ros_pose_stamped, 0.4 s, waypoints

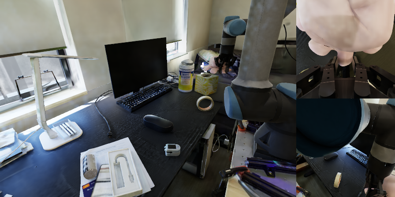R 275 -419 202, -1 2 -100, -82 -58 0, 30. Camera 157 626 489, 50 -75 -44, -84 -54 -5
pose: {position: {x: 0.2745, y: -0.4192, z: 0.2019}, orientation: {x: -0.888, y: 0.460, z: 0.006, w: 0.005}}
gripper: {position: 0.0298}

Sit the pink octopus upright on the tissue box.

pose: {position: {x: 0.3123, y: -0.4283, z: 0.1716}, orientation: {x: -0.888, y: 0.460, z: 0.009, w: 0.005}}
gripper: {position: 0.0000}
